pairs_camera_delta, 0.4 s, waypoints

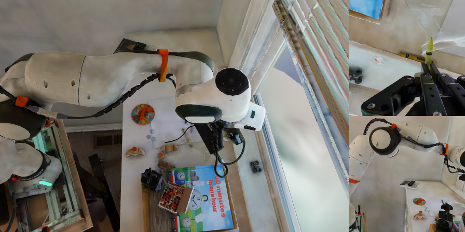R 189 63 793, 19 40 90, -40 -80 44, 7. Camera 850, 1 -46 -89

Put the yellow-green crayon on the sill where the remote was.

position x=+43 y=-4 z=+13 rotation rx=+1.7 ry=-1.5 rz=-2.5 grip=-7
